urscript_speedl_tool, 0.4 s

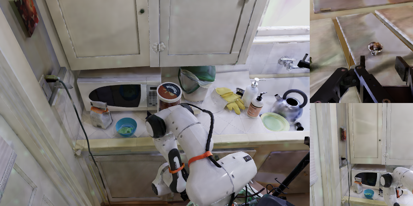R 291 1336 651, 85 32 41, -34 94 -1, 53. Camera 1077, 0 73 68, 100 0 0

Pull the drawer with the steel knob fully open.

speedl(in_tool([0.001, 0.002, 0.094, 0.13, 0.02, -0.06]), a=5)
rq_move(105)
